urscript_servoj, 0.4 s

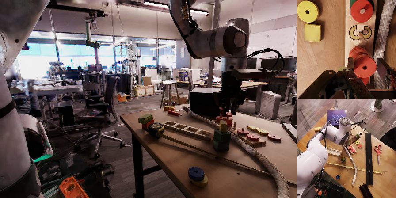R joints -6 35 0 -92 0 127 -68, 688 -72 69, -1 0 -100, -88 48 1, 35. Camera 69 -308 265, 62 75 -22, 77 -64 -3
servoj([-0.0999, 0.6168, -0.0064, -1.6069, -0.0062, 2.2211, -1.1863])
rq_move(144)

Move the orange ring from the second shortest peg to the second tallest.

servoj([-0.0994, 0.6271, -0.0063, -1.5985, -0.0064, 2.2273, -1.1860])
rq_move(176)
